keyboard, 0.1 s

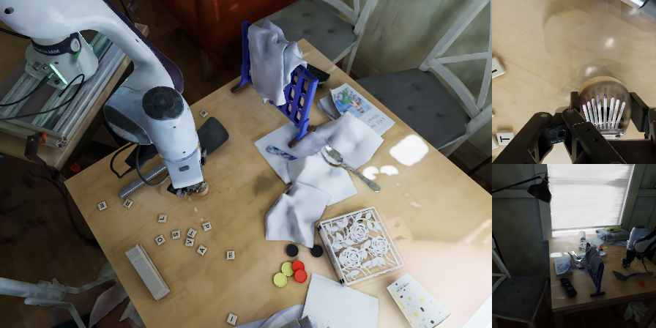R -145 791 338, 0 100 -1, 46 1 89, 52. Camera 820, 0 89 45, 100 0 0

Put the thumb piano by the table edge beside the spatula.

> x40
